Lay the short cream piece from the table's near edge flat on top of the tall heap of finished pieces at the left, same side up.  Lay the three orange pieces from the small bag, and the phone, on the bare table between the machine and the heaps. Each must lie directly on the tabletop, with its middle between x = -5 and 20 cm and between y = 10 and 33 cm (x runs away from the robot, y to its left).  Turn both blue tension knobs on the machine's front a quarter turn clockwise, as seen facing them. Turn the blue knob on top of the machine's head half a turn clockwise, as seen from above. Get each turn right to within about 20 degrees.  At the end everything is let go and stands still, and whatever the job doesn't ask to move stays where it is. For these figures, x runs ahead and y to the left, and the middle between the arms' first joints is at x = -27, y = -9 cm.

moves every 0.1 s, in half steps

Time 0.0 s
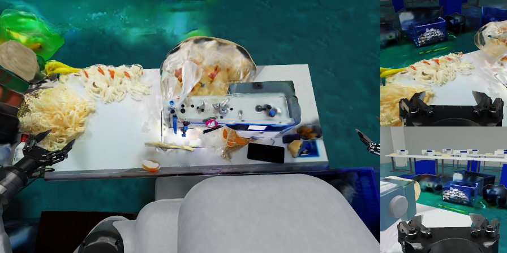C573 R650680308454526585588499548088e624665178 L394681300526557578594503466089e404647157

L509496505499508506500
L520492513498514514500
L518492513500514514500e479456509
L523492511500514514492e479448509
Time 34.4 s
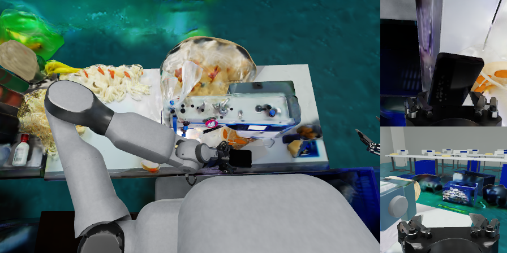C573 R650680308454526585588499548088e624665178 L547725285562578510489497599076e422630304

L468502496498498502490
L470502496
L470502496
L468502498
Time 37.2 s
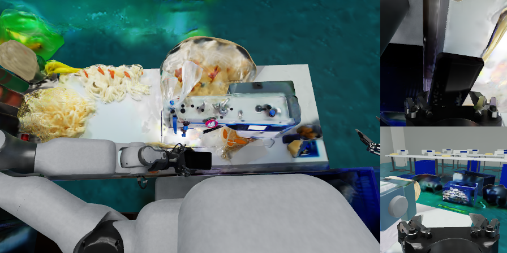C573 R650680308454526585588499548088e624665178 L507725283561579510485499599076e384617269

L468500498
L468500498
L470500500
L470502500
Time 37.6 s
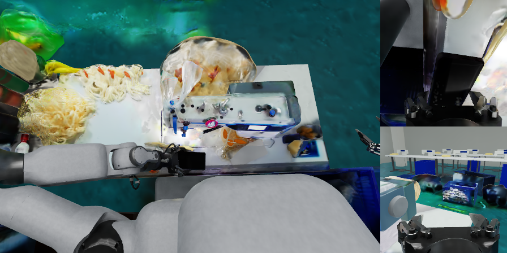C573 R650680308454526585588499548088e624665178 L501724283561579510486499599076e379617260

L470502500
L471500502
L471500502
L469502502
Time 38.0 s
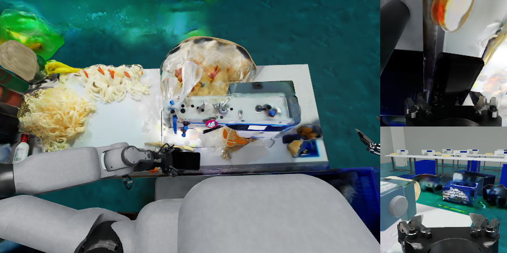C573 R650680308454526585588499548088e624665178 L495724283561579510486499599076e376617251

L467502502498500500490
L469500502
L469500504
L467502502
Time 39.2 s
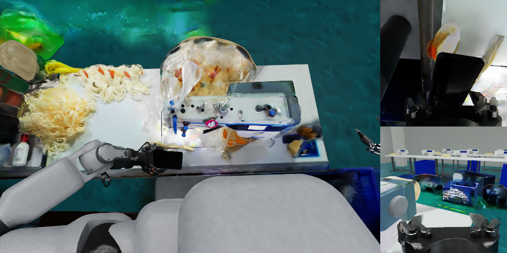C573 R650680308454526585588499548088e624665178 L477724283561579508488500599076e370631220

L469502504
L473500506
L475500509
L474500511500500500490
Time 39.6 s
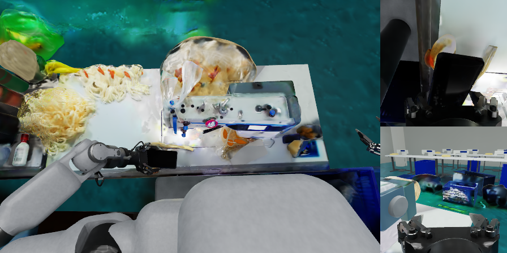C573 R650680308454526585588499548088e624665178 L472724284561579508487500599076e371637211

L470502512
L470504510
L470504510
L471504508
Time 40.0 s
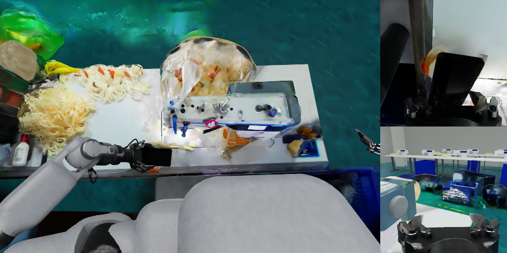C573 R650680308454526585588499548088e624665178 L466724287561579508488499599076e372639209

L468504510500500500490
L473504508
L474504511
L476504513
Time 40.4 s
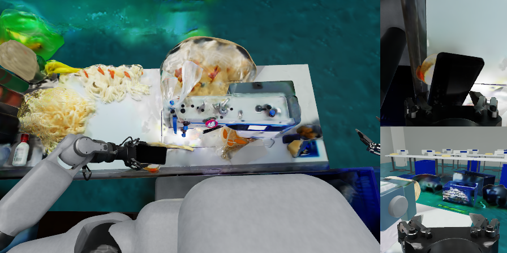C573 R650680308454526585588499548088e624665178 L461724289561579508488499599076e372640207

L474504515500500500490e497484508
L473504517e497484508
L472506514
L474504515500500500490
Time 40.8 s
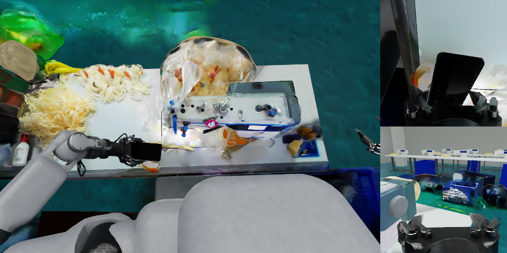C573 R650680308454526585588499548088e624665178 L456725292561579508488498599076e372638209

L474504515
L476504513
L477504517
L479502519502500500490
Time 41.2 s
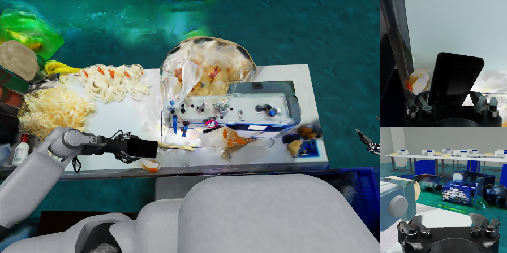C573 R650680308454526585588499548088e624665178 L452725296561579509489497599076e371637211

L479504521
L479506519e495480522
L477506521
L477508519
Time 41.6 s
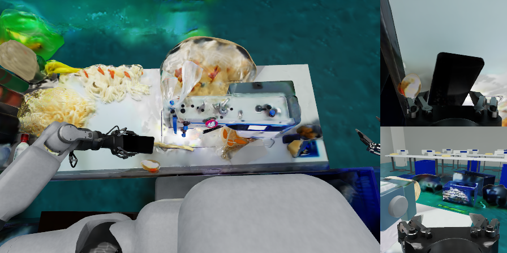C573 R650680308454526585588499548088e624665178 L448725300561579510489496599076e371634214

L477508519
L480508515500498500490
L480508515
L481508518500500500490
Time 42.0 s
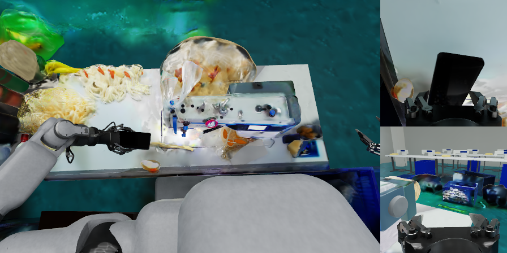C573 R650680308454526585588499548088e624665178 L444726305561578511489495599076e370632218

L479508519
L477508519
L477508519500498502490
L477508519
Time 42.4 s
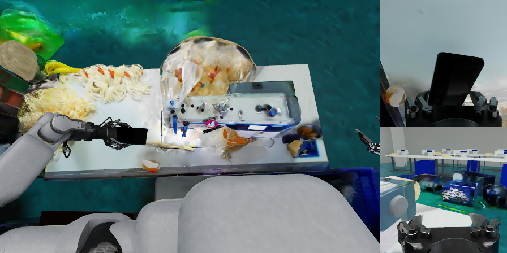C573 R650680308454526585588499548088e624665178 L440726309561579511489494599076e370629223

L479508517
L481508518500500500490
L482512516
L482514514
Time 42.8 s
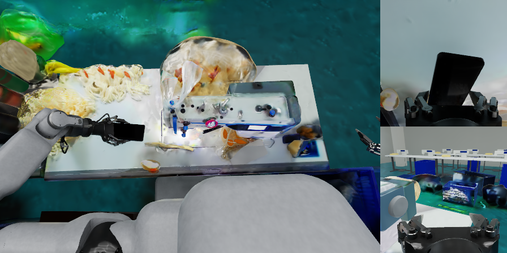C573 R650680308454526585588499548088e624665178 L437727314561579512489493599076e370626227

L482514512
L482514512
L484512510
L485512508500498500490
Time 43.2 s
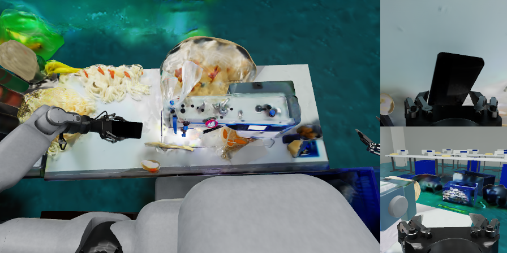C573 R650680308454526585588499548088e624665178 L435728317561579512489493599076e371624231

L487512506
L489512505
L491510505
L491508505
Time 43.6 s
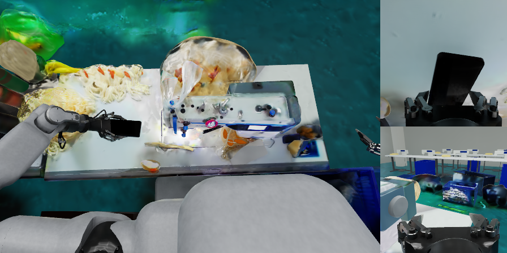C573 R650680308454526585588499548088e624665178 L433730319561578513488493599076e371623234

L492506501
L494508499
L494512499
L494514499
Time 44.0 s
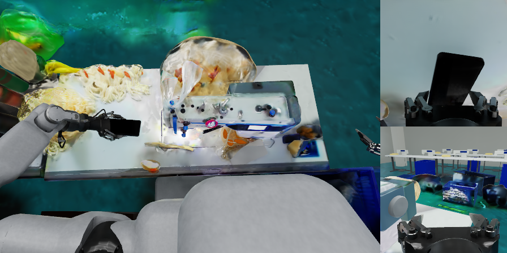C573 R650680308454526585588499548088e624665178 L432731319561578513488493599076e371623235

L494514499
L494512499
L494512499
L494514499
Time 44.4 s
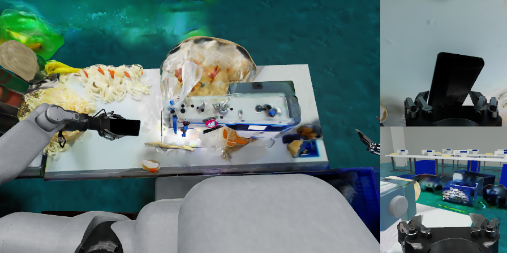C573 R650680308454526585588499548088e624665178 L432732320561578513488493599076e372622237

L494514499
L494514499
L494512499
L494508497500500500514
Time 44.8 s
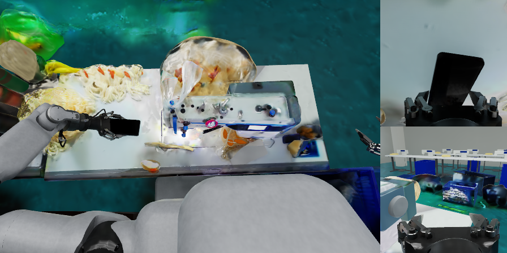C573 R650680308454526585588499548088e624665178 L431734321561578513488493599076e372622239

L496506497500500500511
L497504495500500502509
L497506495
L499504496
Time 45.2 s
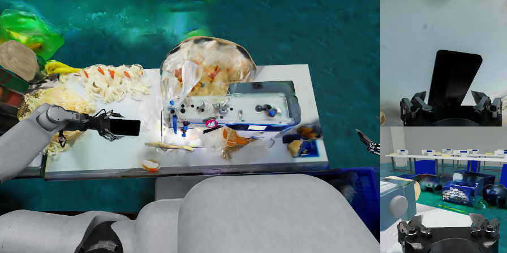C573 R650680308454526585588499548088e624665178 L431734321560579513489492599086e372622238

L497504495
L497504495
L498502498
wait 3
L499490496
L499478492
L503470494
L505466497500502500500
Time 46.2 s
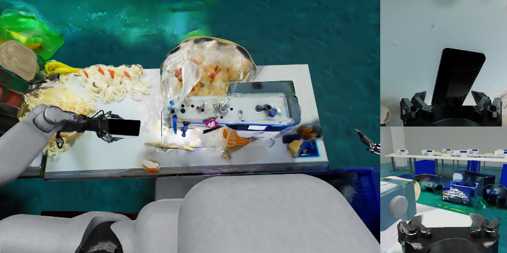C573 R650680308454526585588499548088e624665178 L430732319560579512488493599086e371623235

L504466499
L504470503
L509482491502504502496
L515488482501506504500
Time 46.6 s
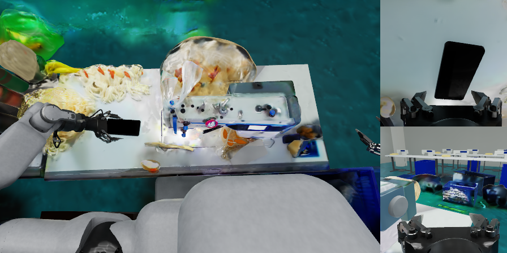C573 R650680308454526585588499548088e624665178 L431727316559580510491494599085e371624230

L519490478501506504500
L519490478501506504500
L521488479499506504500
L521488479499506504500
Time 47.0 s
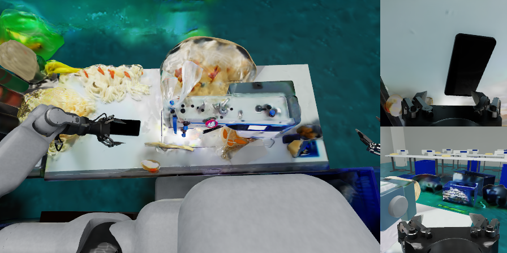C573 R650680308454526585588499548088e624665178 L434726311556583507495494600083e370627226

L519490480501508504500
L516492484501506504500
L516494484501504504495
L519494480501506504495
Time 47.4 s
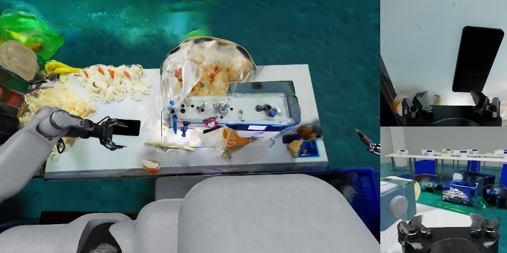C573 R650680308454526585588499548088e624665178 L437725307553585505499494600081e370628223

L521494477499506504500
L521496479499506504500
L519496478501508504500
L519496476501508504500
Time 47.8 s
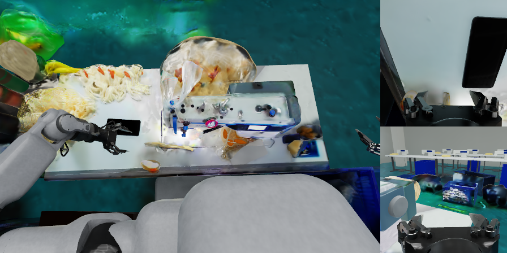C573 R650680308454526585588499548088e624665178 L440725302550587502504495600079e370630221

L521496477499506504500
L519496480499506504500
L517496480501506504500
L517496478501506506500
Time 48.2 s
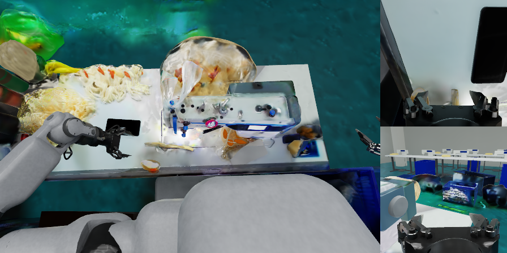C573 R650680308454526585588499548088e624665178 L443725297547588500508496600079e370631220

L519496476499506504500
L521496479499506504500
L519496478499506506500
L519496476499508506500
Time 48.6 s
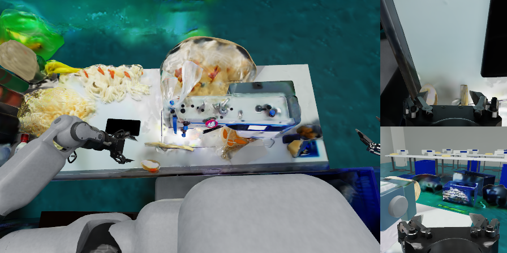C573 R650680308454526585588499548088e624665178 L446725292543590497512497599079e370631220

L519496478501508504500
L517498480501506504500
L517496480499506504492
L515496482499506504492
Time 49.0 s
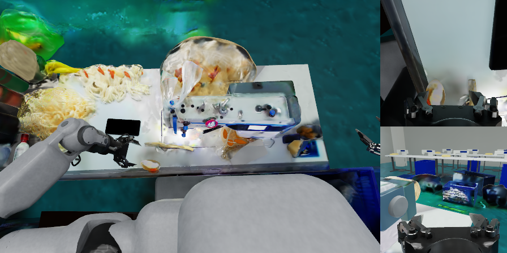C573 R650680308454526585588499548088e624665178 L449725288540591495516498599075e370631220

L512498484499504504494
L512498486500504502500
L512498487502504502500
L510500487502504502500
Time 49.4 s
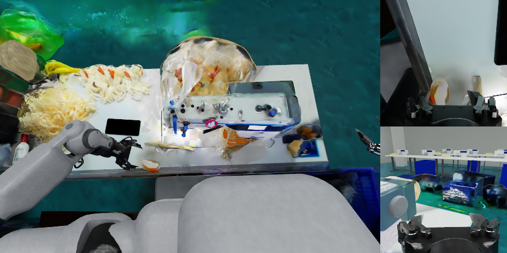C573 R650680308454526585588499548088e624665178 L451725285538592495518498598071e370631220

L510498487500504502500
L508500489
L508500489500502502500
L507500491
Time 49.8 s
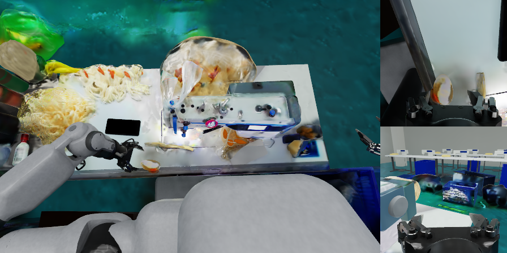C573 R650680308454526585588499548088e624665178 L453725283537593494520499598071e370630220

L507500491500504502500
L507500491
L507500491
L507500491500502502500
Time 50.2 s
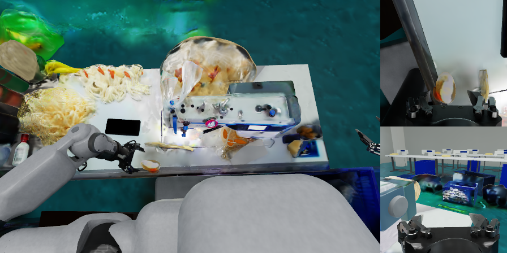C573 R650680308454526585588499548088e624665178 L454725282535593493521499598071e370630221

L505500491
L505500491500504502500
L507500491
L508500489498502502500
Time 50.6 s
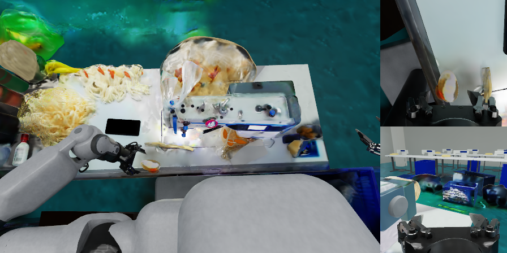C573 R650680308454526585588499548088e624665178 L455725280534594492523500597071e370629222

L505502493
L503500496
hold
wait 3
L506512499500502500500
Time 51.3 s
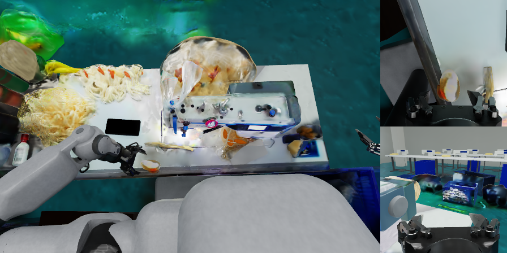C573 R650680308454526585588499548088e624665178 L455725279534594492523500597071e370628223

L510522499500504500500
L508528497500506500500
L506530499
L505522497498502502500
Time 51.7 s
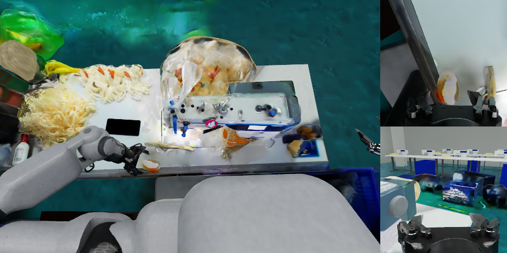C573 R650680308454526585588499548088e624665178 L457730280534594492526499597071e371625229

L503522496e505476535
L502524498
L500526498500502500500
L502516498
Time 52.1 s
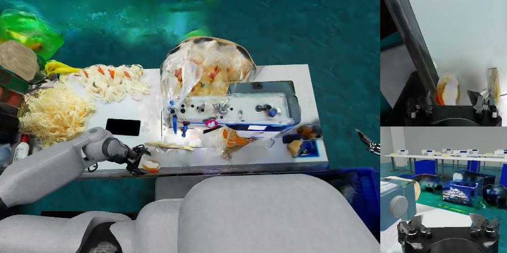C573 R650680308454526585588499548088e624665178 L458734279533594491527500596071e371621235

L498508498500500500463e504484517
L498502500500500500463e504486513
L498500502500502502473
L500500502500500500487
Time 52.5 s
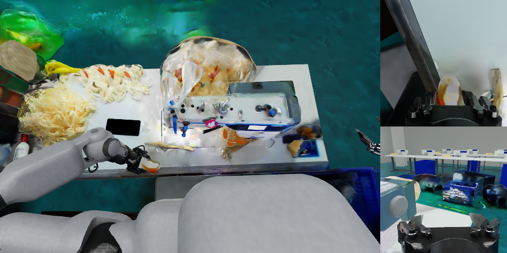C573 R650680308454526585588499548088e624665178 L458735279533594490527500596048e372619237

L500500502500500500487
L498500502500500500487
L498488502
L498476500
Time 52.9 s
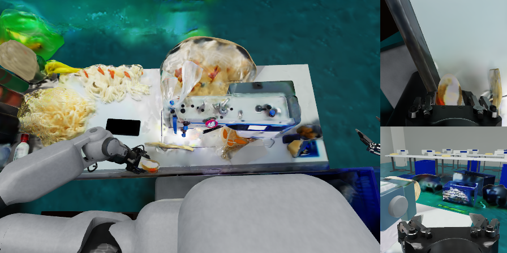C573 R650680308454526585588499548088e624665178 L457734279533594490527501596048e372620235

L498472502
L498470502
L497470504e499500480
L499470504e498498482
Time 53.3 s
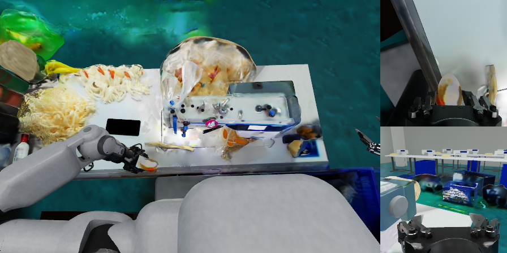C573 R650680308454526585588499548088e624665178 L457728279533594490527500596048e371622230

L498472502
L500484502
L502494502
hold
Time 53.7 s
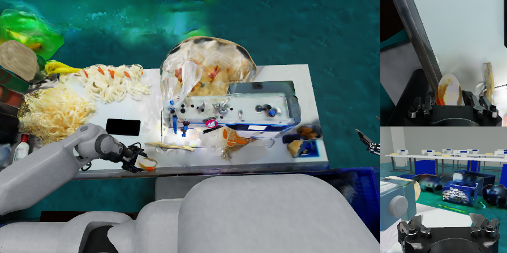C573 R650680308454526585588499548088e624665178 L457725279533594491527500596048e371623227

hold
R496500499501498496494 L491494505500498500490
R492502499499496492494 L481488509500496500490
R490502499499494492500 L476488515502494500490
R488500498499494492500e511470493 L478488515502492500490
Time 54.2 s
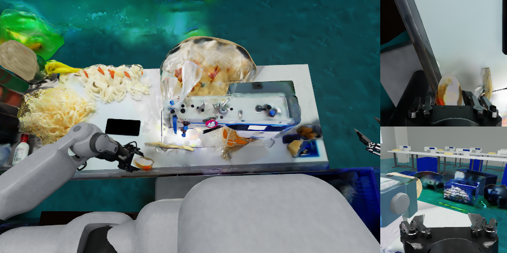C573 R648680308453528584586495550082e624664178 L453723280533594491525501597048e370629222

R490502499499494490500e511464491 L478486515500492500490
R490504499497494492500 L479486517
R490500499499496492491 L477486517502494500490
R490500499499496490491 L478486515502494500490e504532472
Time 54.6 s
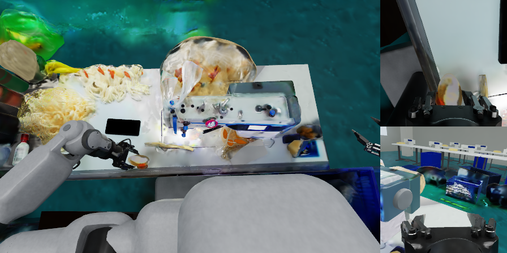C573 R646681308452532582584490553078e626659177 L448721282533594492521501598048e371635217

R490502499499494490494e507474495 L477486517502494498490
R490502499499494492500e509468495 L476486515502494498490
R490502499497494492500 L474488513500494500490
R490500499499496490500 L474488513500494500490
